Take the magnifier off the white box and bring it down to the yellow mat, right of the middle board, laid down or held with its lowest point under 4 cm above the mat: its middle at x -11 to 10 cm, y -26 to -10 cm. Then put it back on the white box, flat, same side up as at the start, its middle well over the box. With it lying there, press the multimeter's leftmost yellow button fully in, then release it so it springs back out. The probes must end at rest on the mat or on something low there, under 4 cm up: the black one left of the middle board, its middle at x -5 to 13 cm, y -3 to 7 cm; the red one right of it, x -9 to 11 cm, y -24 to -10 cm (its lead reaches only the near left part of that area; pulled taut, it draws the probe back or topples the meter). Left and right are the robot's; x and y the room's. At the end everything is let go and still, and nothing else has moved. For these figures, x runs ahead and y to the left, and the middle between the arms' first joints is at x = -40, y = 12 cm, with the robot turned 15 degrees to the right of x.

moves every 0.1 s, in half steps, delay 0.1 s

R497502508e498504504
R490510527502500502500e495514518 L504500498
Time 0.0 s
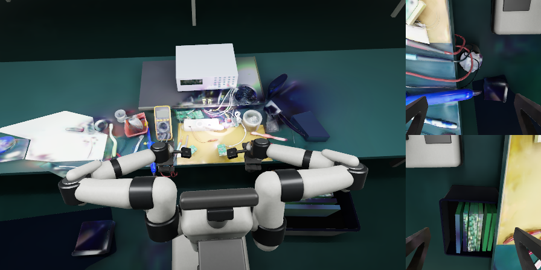C559 R556762368501600496496504600089e612673320 L463760367499600504507504400089e412673308

R478518559506500506500e488528533
R462524584509500511500e479542549
R445528601509500515500e470552558
R428526613511502519500e460560565
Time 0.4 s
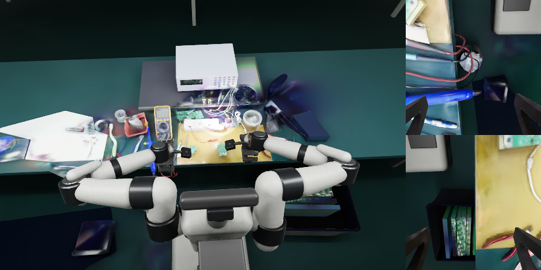C559 R553764383497600502497498600090e609678327 L463760367499600504507504400089e412673308

R414520622512504523500e449564567
R400516618510506529500e441566566
R394514611506508530500e434564562
R395512599504510530500e428560555
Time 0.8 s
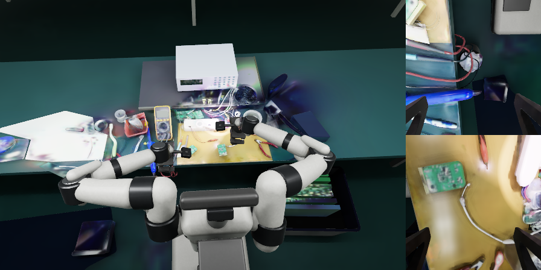C559 R538766409482598511503489599090e599689339 L463760367499600504507504400089e412673308

R396510583502512532500e429554545
R403508566500510530500e433548536
R419510549498510526500e442538526
R436510532499508520500e455528519
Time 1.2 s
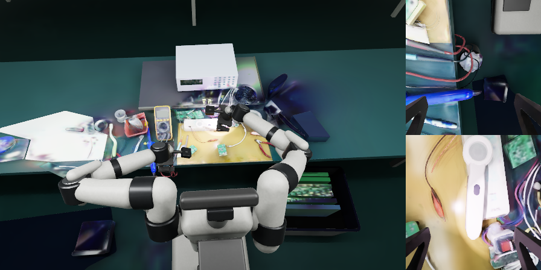C559 R520766427464592516513488598090e586699348 L463760367499600504507504400089e412673308

R459510513497504512500e471518510
R480508503498502506500e488510503
R490506497
R494506496
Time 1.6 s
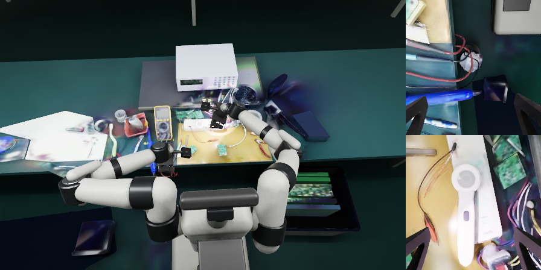C559 R514767431458589517517490598090e581701350 L463760367499600504507504400089e412673308

R494508496
R494508496
R494506496
R496504498
hold
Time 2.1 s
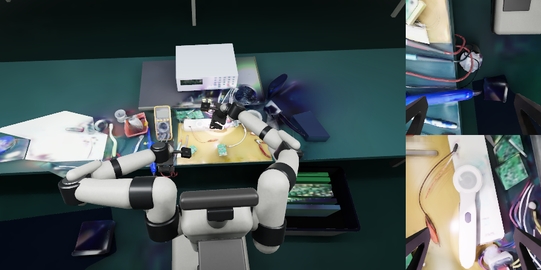C559 R514767430457589516517490598090e581702350 L463760367499600504507504400089e412673308

hold
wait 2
R496518498500500500461
R492534497500500500461
R490542495500500500476
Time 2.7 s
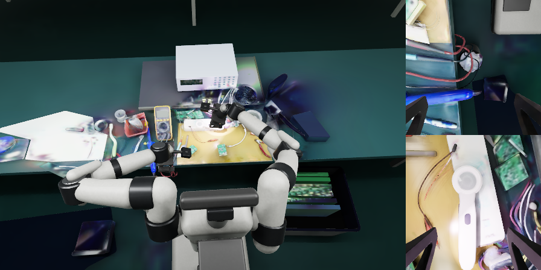C559 R513769430457589516518491598065e580703350 L463760367499600504507504400089e412673308

R492540497
R490534501
R492532501
R492528501
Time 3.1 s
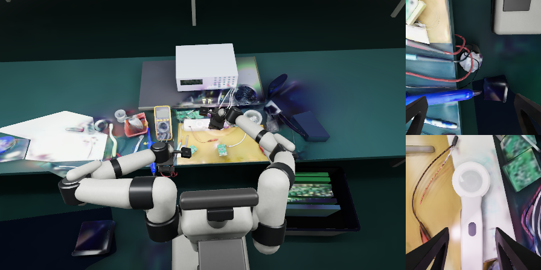C559 R511777430457589516518491598049e577707350 L463760367500600504507504400089e412673308

R492528503
R496516504502498500463
R498504502502498500463
R502496504502500498477
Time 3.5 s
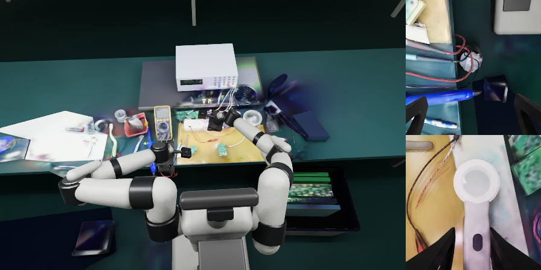C559 R510782429456589515517492598031e575709350 L463760367500600504507504400089e412673308

R502494504502500498487
R502494504502500500487
R502496504502500498487
R508468501
R514442495
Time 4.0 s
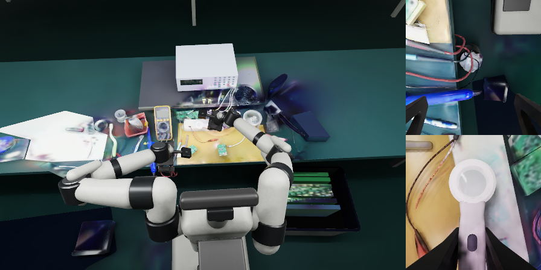C559 R510782429457589515517491598026e576709350 L463760367500600504507504400089e412673308

R512456497
R508482501
R502500496
R502502494
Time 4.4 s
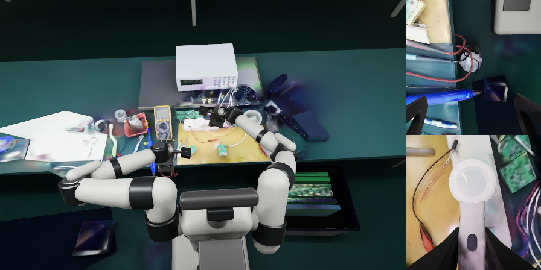C559 R511774430457589518517488598026e579706350 L463760367500600504507504400089e412673308

R502504494
R500502494
R500502494
R498500496
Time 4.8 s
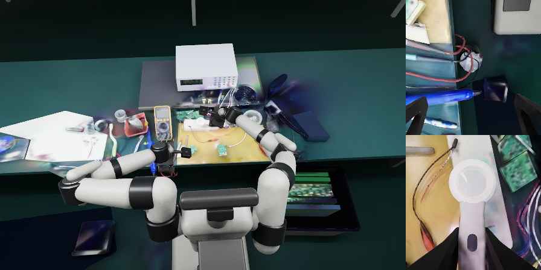C559 R512774430457589518518489598026e579705350 L463760367500600504507504400089e412673308

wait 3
R523504491498484500490
R547506485500468500490
R569510487502466498490
R579512491502468496490
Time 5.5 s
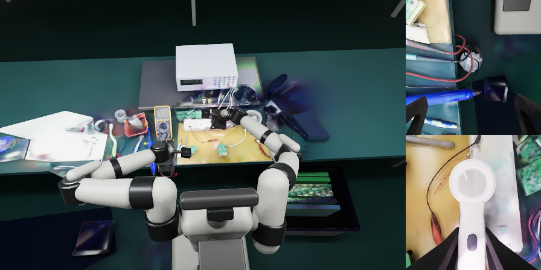C559 R515775426453588509502492600026e583704349 L463760367500600504507504400089e412673308

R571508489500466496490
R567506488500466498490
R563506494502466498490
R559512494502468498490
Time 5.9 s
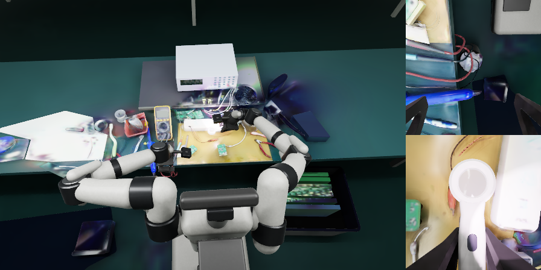C559 R529777422453588495473491596014e588702346 L463760367500600504507504400089e412673308

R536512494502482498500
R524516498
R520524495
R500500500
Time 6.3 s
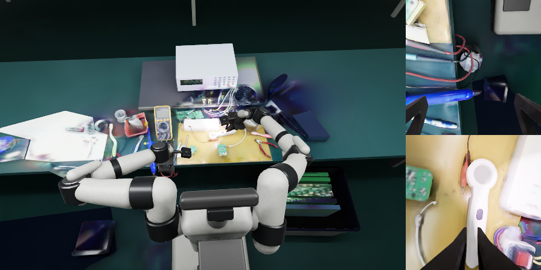C559 R534779421454588491465491593011e589702346 L463760367500600504507504400089e412673308

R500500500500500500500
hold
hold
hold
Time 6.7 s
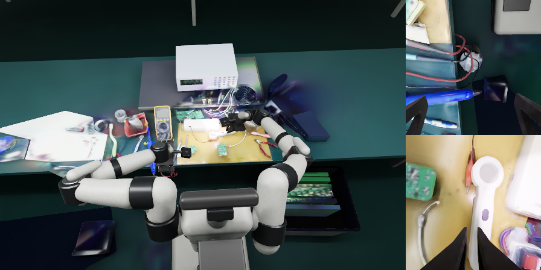C559 R534780420454588491465492593011e589703346 L463760367500600504507504400089e412673308

hold
R493512510497506490530
R483524515491512481530
R473524514490512477517
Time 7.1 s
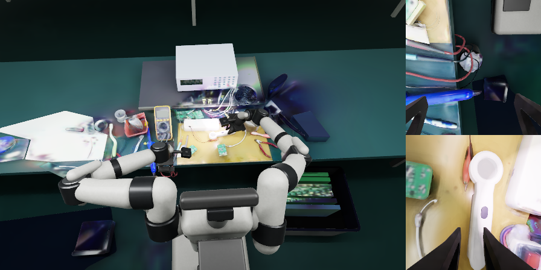C559 R535782421458590491469495595031e587703347 L463760367500600504507504400089e412673308

R469522512489510479500
R479522509493506487500
R484524505496502494500
R492528501
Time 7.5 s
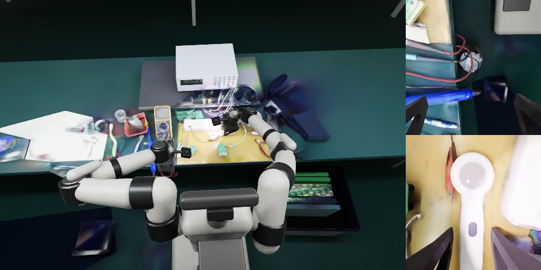C559 R530787423468594488474504597040e578704351 L463760367500600504507504400089e412673308

R494526500
R494518498
R496510498500500500472
R498502502502500500472
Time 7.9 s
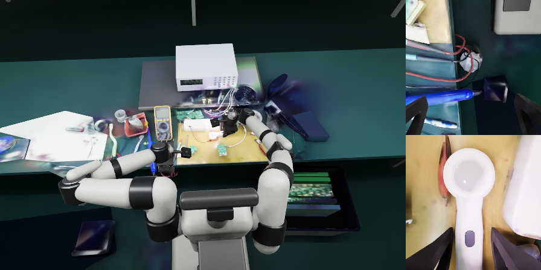C559 R529790424469594487475505597034e575706352 L463760367500600504507504400089e412673308

R498502502502500500485
R498502502500500500487
R500502502500500500487
R498500500500500500487
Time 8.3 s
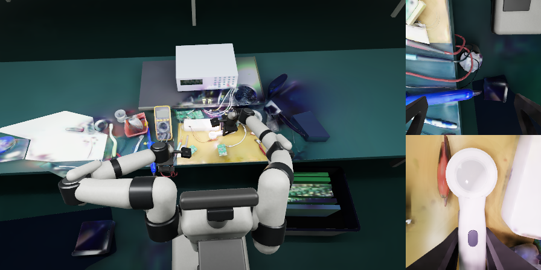C559 R529790424469594487475505597027e575706352 L463760367500600504507504400089e412673308

R504482498
R510466495
R512472497
R512484505
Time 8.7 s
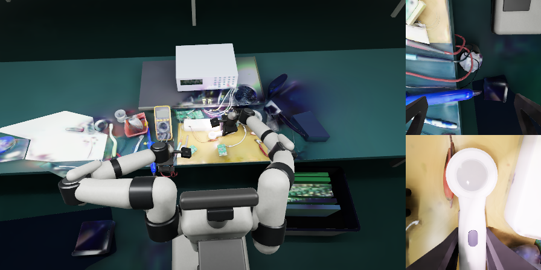C559 R529788423468594487475505597027e577705351 L463760367500600504507504400089e412673308

R504492502
R500494500
R498494500
R500494500
R498494502
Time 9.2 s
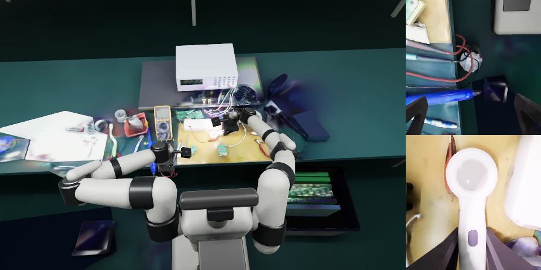C559 R531788423469594487475505597027e578705351 L463760367500600504507504400089e412673308

R498496502
hold
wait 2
R516500497502500500490
R528500494504500502490
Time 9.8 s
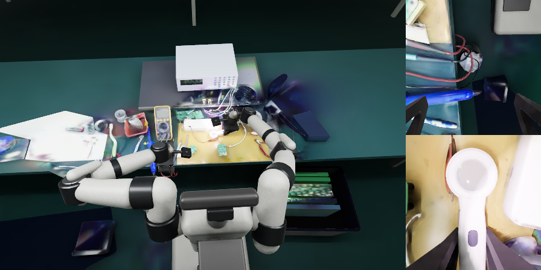C559 R531787423468594487475505597027e579704351 L463760367500600504507504400089e412673308

R537502492506500500490
R526506496
R514506497
R508502499504498502490
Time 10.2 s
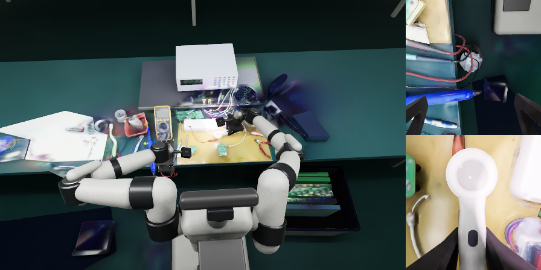C559 R536786422469594489475503597027e583703349 L463760367500600504507504400089e412673308

R510502497
R514504497504500502490
R512506497
R510506497
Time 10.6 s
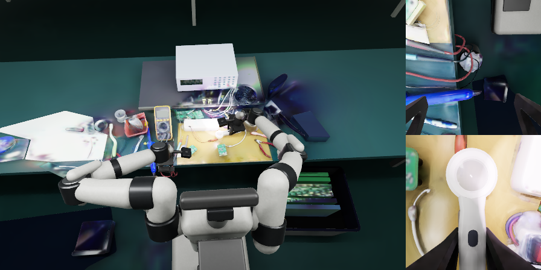C559 R538786422468594490475501597027e585703348 L463760367500600504507504400089e412673308

R508504497504500502490
R508504497
R506504496
R502506498
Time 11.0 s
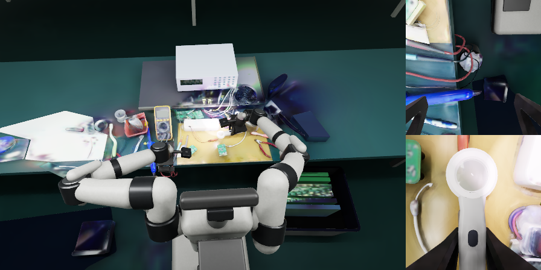C559 R541786422468594492475500597027e586702347 L463760367500600504507504400089e412673308

R496504498
R496504500
R496504500
R498504500
R498504498
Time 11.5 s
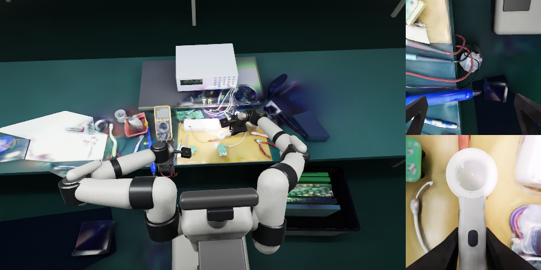C559 R540786422467594492475500597027e587702347 L463760367500600504507504400089e412673308

hold
hold
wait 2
R487472507
R475444512
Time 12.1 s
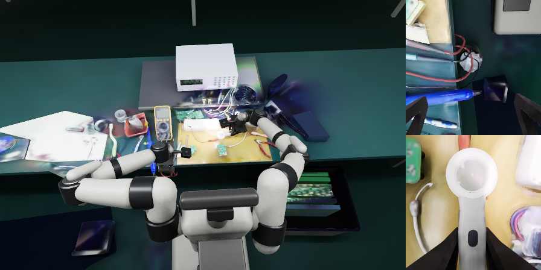C559 R540786421467594492475499597027e586702347 L463760367500600504507504400089e412673308

R444430526
R423424543
R415458542504506500490
R425494535504514500490
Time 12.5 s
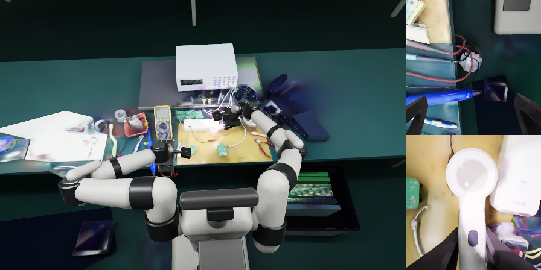C559 R528775426466594492476499597027e582699350 L463760367500600504507504400089e412673308

R442514532504520500490
R450520525504518500490
R463510518504512500490
R467504516504510500490
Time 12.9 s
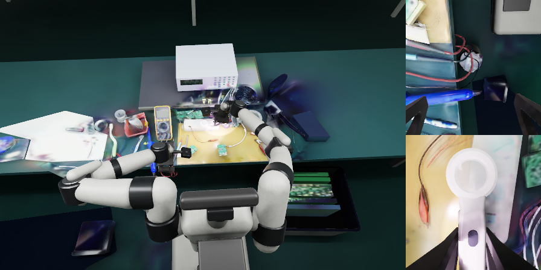C559 R517776432465594499486496599027e572701354 L463760367500600504507504400089e412673308

R475508520502512498490
R477508516502512498490
R477506510502508500490
R487510507
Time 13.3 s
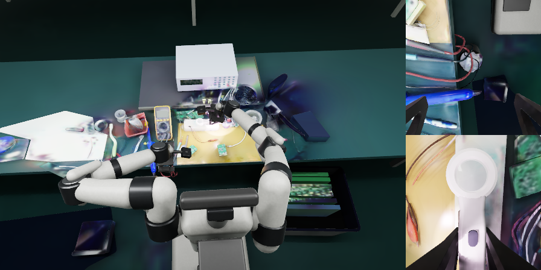C559 R511778434466594503493494600027e566703355 L463760367500600504507504400089e412673308

R496512506
R500514504
R498508504
R498506504
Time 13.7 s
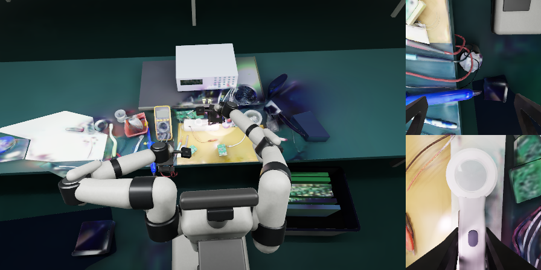C559 R511780435466594503494495600027e564704356 L463760367500600504507504400089e412673308

R498508504
R500510504
R500510502
R498506502500500500527
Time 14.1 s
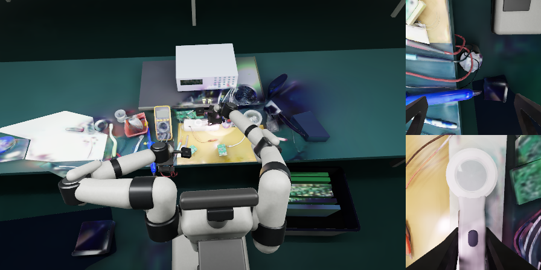C559 R510782435466594503494494600027e563704356 L463760367500600504507504400089e412673308

R500502504500500500527
R500502502500502500520
hold
hold
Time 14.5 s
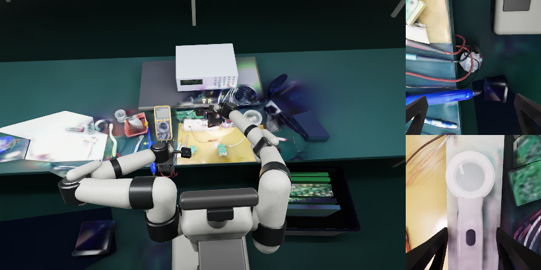C559 R510782436465594504494494600052e563704356 L463760367500600504507504400089e412673308

R504504500
R502504498
hold
R502504500
hold
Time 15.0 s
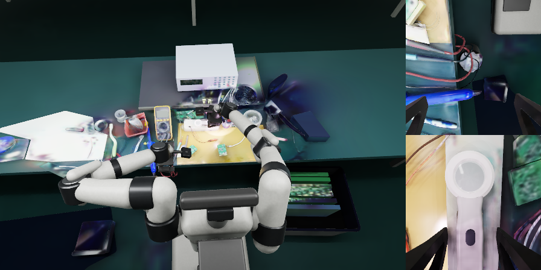C559 R510782436465594504495494600052e563704356 L463760367500600504507504400089e412673308

hold
R500472498 L493502516504512504460
R500442498 L488502529507522509460
R502434502 L486502529507520511460
R530438500 L488500533507524511460
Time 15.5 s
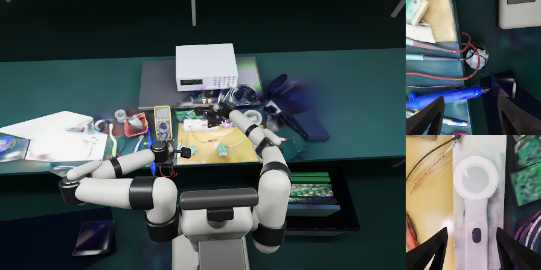C559 R510778434465594504496495600052e566703355 L462760370496600507498507400047e412673308

R553446488 L487502539509530511461e511480511
R551470489 L488500529507520509478e509480509
R555472490 L487496537511520509500
R551460481 L489496545513530511500
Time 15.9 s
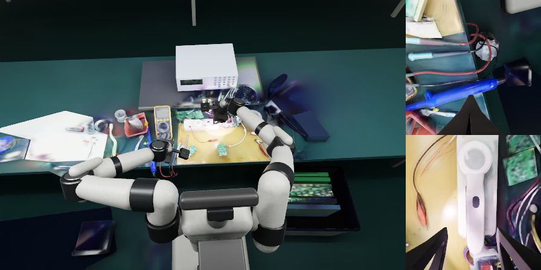C559 R517770433465594505496494600052e575699353 L459761375491599512481510402000e414670310

R541462489 L488500531507520509500
R553464492 L488502527505520508500
R551460481 L487502539509528513500
R543468485 L486502529507520511500
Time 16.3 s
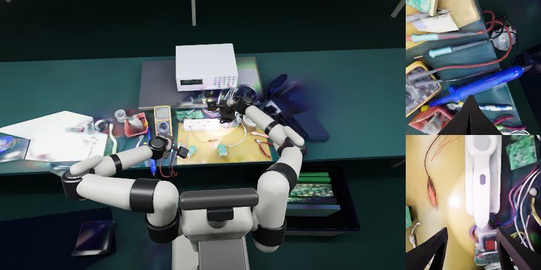C559 R527763429465594504495494600052e585695350 L456761385486597522460515409000e415670311

R549464489 L490502527507520509500
R547458481 L487502537509528511500
R539464487 L488502531507520509500
R547464487 L490502529507520509500
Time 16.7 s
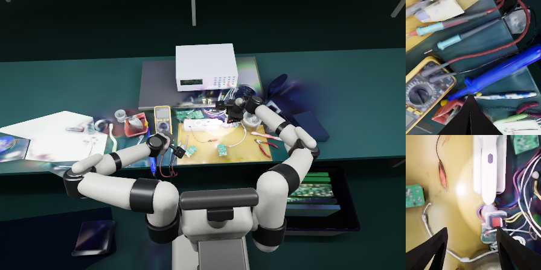C559 R535758428466594505496494600052e591691346 L454761389484595527448515416000e415670312

R547456481 L489502539511530511500
R537462486 L488502529507522509500
R547462489 L488502527507520509500
R545454481 L489500539509528511500
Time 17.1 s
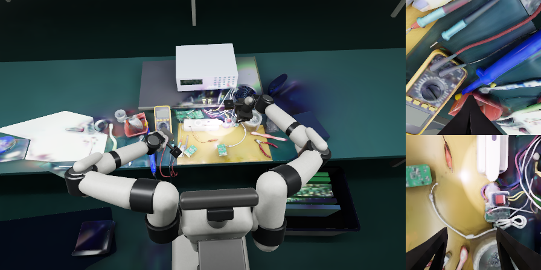C559 R544754425466594504497494600052e598686342 L452762396483592535434516426000e416671314

R539460489 L490500529508520507500
R547458491 L490500529508520507500
R543456481 L489502539509530511500
R537460486 L488500531507520509500
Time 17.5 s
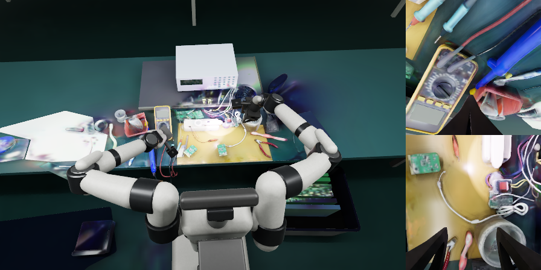C559 R553748421466594504496495600052e602682337 L450763402483589543421514440000e417671315

R545458489 L492498532509520509500
R545454481 L493500540511530511500
R537460486 L490500529507520509500
R545458489 L490500529505520508500
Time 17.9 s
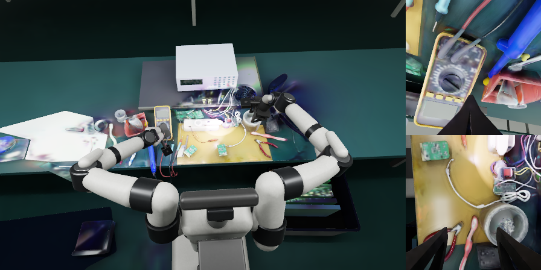C559 R562742419466594504496495600052e607677332 L447763408484585551412511454000e418672318

R543454481 L491500540509530511500
R539460485 L490498533508520507500
R541458489 L490502525506518506500
R531460484 L494504528507524509500
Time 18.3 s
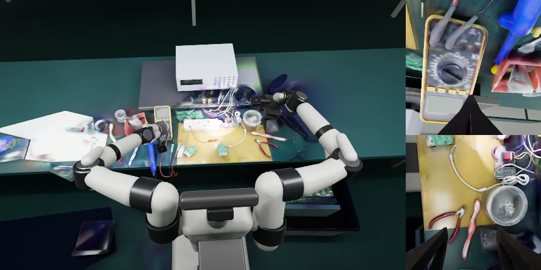C559 R571737416466594504497494600052e610672327 L444763415488581558405507469000e419673320

R537462486 L492502530507522509500
R522470493 L497502516502512504500
R515474493 L499502512502510502500
R515476491 L497502514504512502500
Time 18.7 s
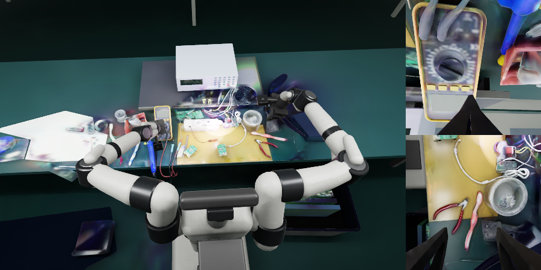C559 R576732414466594504496494600052e611669323 L443763420491578562402504482000e420674322

R521474491 L493502514504510504500
R516474495 L497504510502508504500
R514476495 L501504508500508502500
R510478497 L500504506500508500500
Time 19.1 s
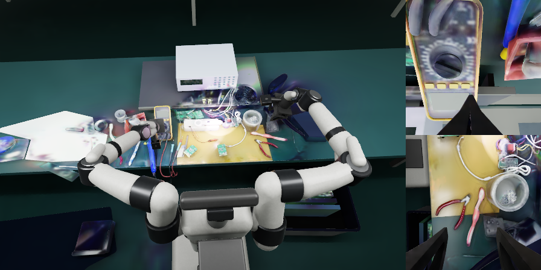C559 R580730413466594504496495600052e612668322 L442763422493576564401501487000e420675323

R510480497 L498502506
R508480497 L498502504502504502500
R508480495 L500502506502506502500
R508480497 L500502506500506502500
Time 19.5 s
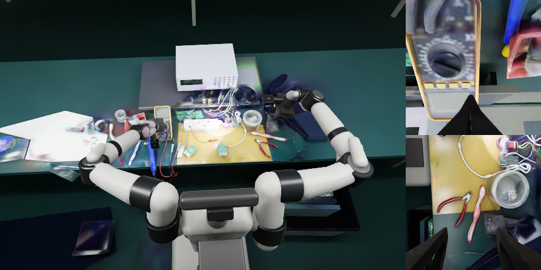C559 R582729412466594503496495600052e612667321 L442763424494575566400500491000e421675324

R504482498 L498504502
R502484498
R500486498
R500486498
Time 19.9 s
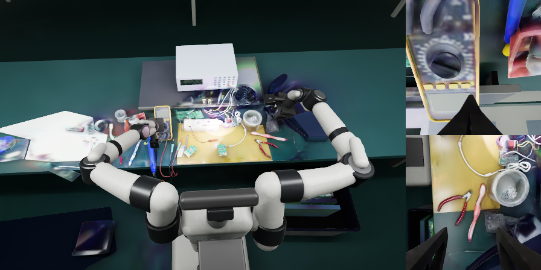C559 R583729412466594504496495600052e612666321 L442764424494575565400499492000e421676324

R498486500
R498486500
R500488500
R500494500
hold
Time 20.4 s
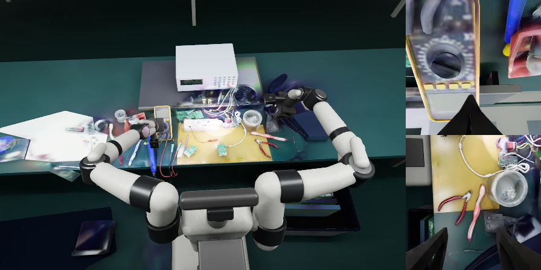C559 R582727412466594504495494600052e612666320 L442764424495576565400499493000e421676324

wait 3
L502500504
L503502508
L507502511
L506502506
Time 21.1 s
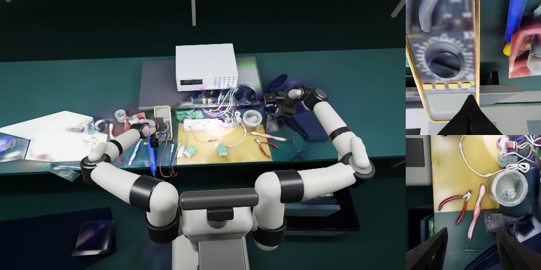C559 R583727412466594504495495600052e612666320 L442764425495576565400499493000e421676325

L506504506
L503504508
L505502510
L506502506
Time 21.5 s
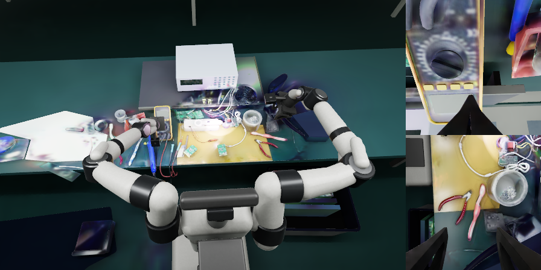C559 R583727412466594504495494600052e612666320 L443764427495576565400499493000e422677326

L504504504
L502508506
L499508508
L501508508
